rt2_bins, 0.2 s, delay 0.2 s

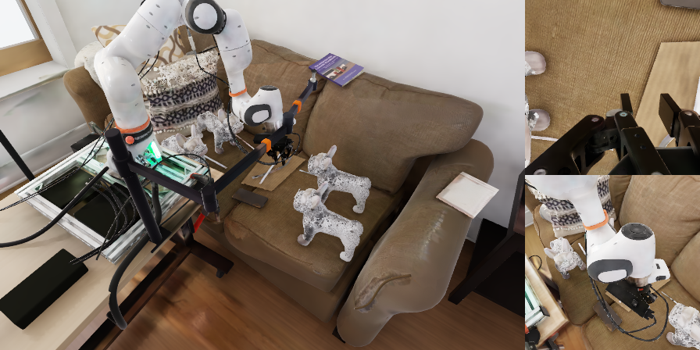R 382 -401 174, -6 -23 -97, -19 96 -21, 31. Camera -531 -898 1138, 59 38 -71, 55 -84 0

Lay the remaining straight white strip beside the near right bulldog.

0 134 133 124 132 128 128 166
